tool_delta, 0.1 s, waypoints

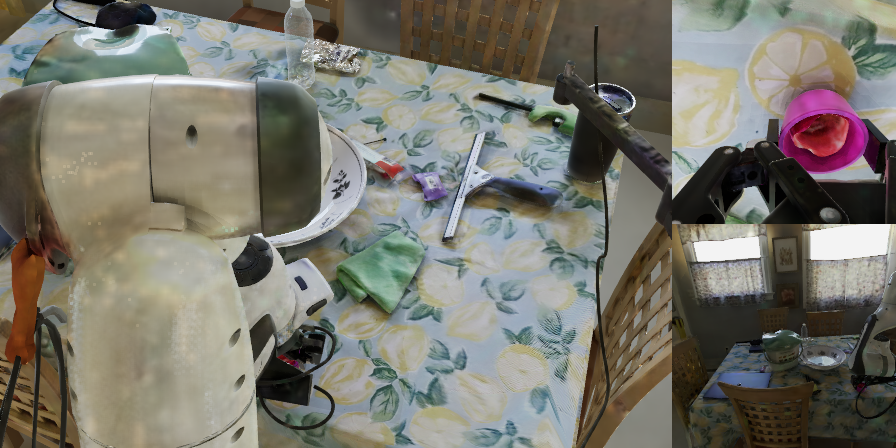R -85 944 620, 6 96 27, -98 1 19, 60. Camera 966, 0 73 69, 100 1 0

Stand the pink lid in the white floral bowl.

R500501496500500500460
